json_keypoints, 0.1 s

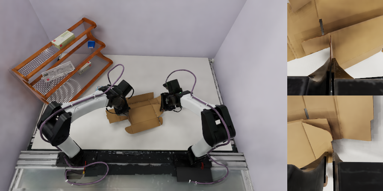R 290 -152 38, 34 33 -88, 18 -94 -28, 10. L 233 55 87, 25 -21 -94, 29 -91 28, 2. Camera -184 1 969, 52 -4 -85, 0 -100 5
{"right": {"points": [249.4, -191.2, 144.5, 287.1, -137.9, 42.7, 292.4, -166.2, 34.2]}, "left": {"points": [202.4, 81.0, 200.2, 236.1, 45.6, 90.1, 229.7, 65.4, 83.9]}}

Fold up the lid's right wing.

{"right": {"points": [267.7, -176.5, 150.0, 316.4, -127.9, 51.0, 321.1, -149.6, 45.4]}, "left": {"points": [202.5, 77.2, 200.7, 236.9, 39.4, 91.7, 231.6, 57.7, 85.5]}}
